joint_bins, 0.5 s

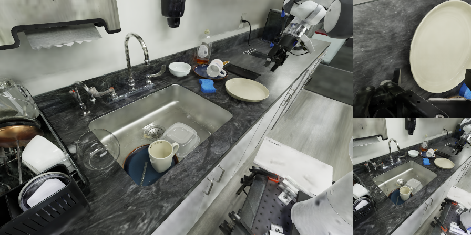R joints -55 46 -18 -64 31 87 -53, 351 -575 121, 17 42 -89, 34 82 45, 88. Camera 255 384 463, 43 -62 -65, -79 -60 5

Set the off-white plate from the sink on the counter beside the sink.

128 128 128 128 128 128 129 255
